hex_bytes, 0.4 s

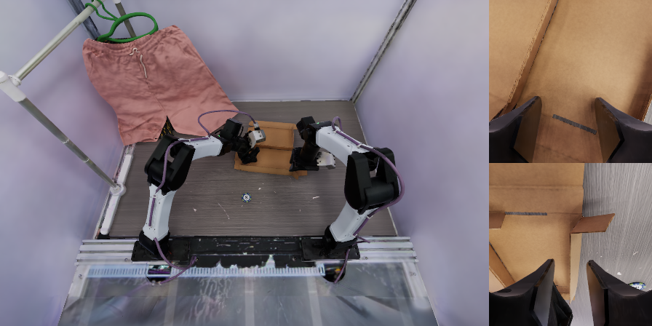R 191 790 434, -1 100 3, -11 3 -99, 31. L 32 835 521, 76 61 21, 26 0 -97, 55. Camera 855, -1 87 49, 100 1 0

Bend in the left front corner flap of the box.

7F88038F57FC7E77D6A548008008007FF8057FF647
